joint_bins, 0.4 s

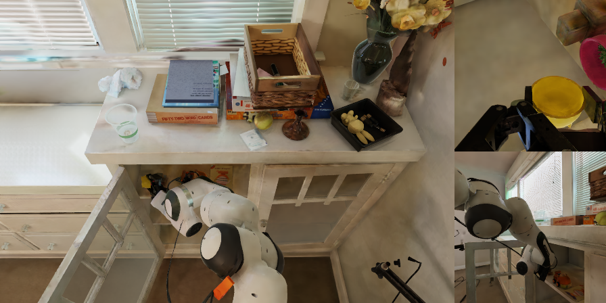R joints -30 73 44 -83 137 154 95, 807 149 87, 86 44 -26, -37 19 -91, 56. Camera 96 -23 1143, 59 -14 -79, -23 -97 0

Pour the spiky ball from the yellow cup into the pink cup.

141 117 111 124 138 117 79 46
